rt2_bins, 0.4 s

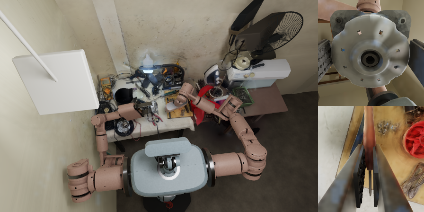R 498 -109 54, 29 9 -95, 28 -96 0, 6. L 393 40 325, -1 -97 25, 1 25 97, 75. Camera -134 34 1344, 46 -3 -89, -11 -99 -2

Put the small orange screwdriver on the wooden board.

0 124 115 128 126 126 115 255 128 128 128 128 128 128 148
